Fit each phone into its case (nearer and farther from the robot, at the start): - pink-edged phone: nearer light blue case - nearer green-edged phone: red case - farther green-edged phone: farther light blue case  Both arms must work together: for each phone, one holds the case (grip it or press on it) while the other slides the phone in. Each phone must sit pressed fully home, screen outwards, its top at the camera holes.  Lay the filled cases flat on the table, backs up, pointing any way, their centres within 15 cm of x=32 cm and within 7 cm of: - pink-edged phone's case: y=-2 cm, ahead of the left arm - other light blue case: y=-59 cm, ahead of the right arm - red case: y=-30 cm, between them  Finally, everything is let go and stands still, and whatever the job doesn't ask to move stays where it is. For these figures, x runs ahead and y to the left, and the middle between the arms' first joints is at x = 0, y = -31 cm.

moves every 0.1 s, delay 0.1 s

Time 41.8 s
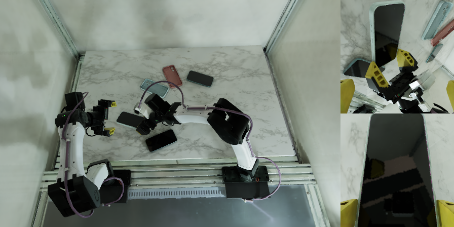C563 R461730360430571509535523591075 L436702352547575546510443582092

R516419530463509529490 L498458561534496497500
R514418526463507530490 L506452565540495495500
R513411526464506532490 L513451565542496495500
R513407528466506533490 L525454558542496494500
R514406531468506534490 L528449554544494495500
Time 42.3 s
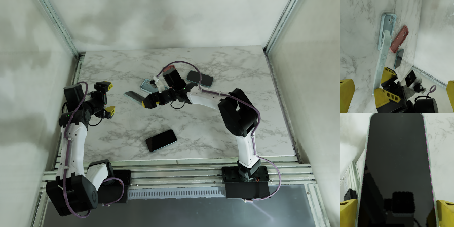C563 R469716376415552498541570558075 L436690372544552574505417555092

R515407533469506534490 L534449550545492495500
R516409533470506534490 L537450547545491494500
R518420533472506533490 L544465540540492494500
R520432532473505531490 L548476533535494495500
R517454525481503524490 L540489520524497497500
